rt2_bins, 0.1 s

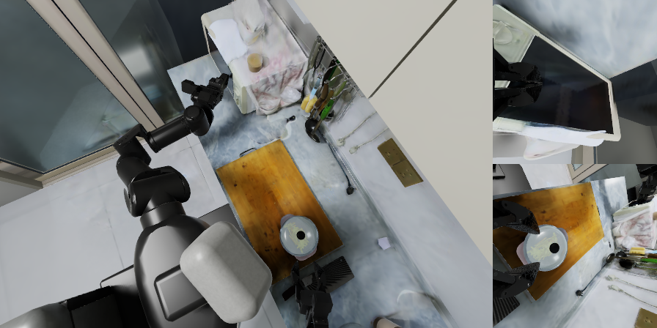R 314 -145 198, 40 65 -65, 87 -49 4, 54. L 402 714 177, 62 60 -50, 36 36 86, 0. Camera 160 25 1118, 13 27 -95, 90 -45 0

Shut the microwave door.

0 128 128 128 128 128 128 106 118 121 129 128 128 128 255
